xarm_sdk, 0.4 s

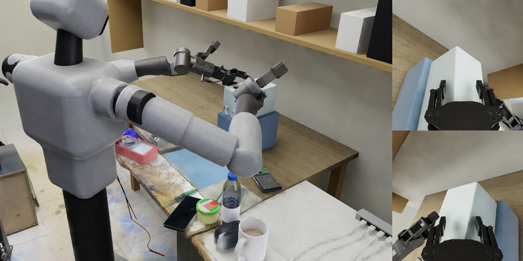R 629 -262 275, 91 26 -31, 0 -76 -65, 55. L 659 -182 273, 69 -61 -39, -21 -68 70, 57. Camera -657 -843 831, 74 49 -47, 56 -83 1
right.set_servo_cartesian([629.0, -262.0, 274.8, -115.6, -44.2, -55.5])
right.set_gripper_position(646)
left.set_servo_cartesian([658.8, -181.7, 272.5, 119.0, -36.4, 30.1])
left.set_gripper_position(673)

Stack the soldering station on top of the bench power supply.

right.set_servo_cartesian([626.0, -263.0, 275.3, -115.6, -44.1, -55.3])
right.set_gripper_position(630)
left.set_servo_cartesian([658.9, -177.3, 274.3, 118.8, -36.4, 30.3])
left.set_gripper_position(655)
